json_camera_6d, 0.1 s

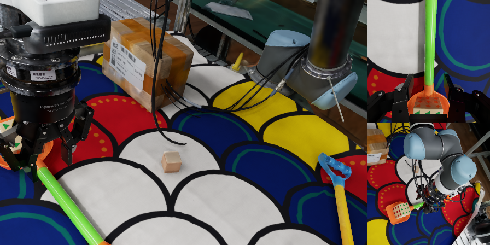R -209 67 480, -21 76 61, -66 35 -67, 53. Camera 455, 21 -76 -61
{"arm": {"position": [-0.209, 0.067, 0.480], "rotation": [0.725, 0.540, -0.428, -0.657, 0.354, -0.666], "gripper": 0.053}}

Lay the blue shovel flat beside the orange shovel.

{"arm": {"position": [-0.125, 0.105, 0.458], "rotation": [0.894, 0.402, -0.199, -0.398, 0.506, -0.765], "gripper": 0.053}}
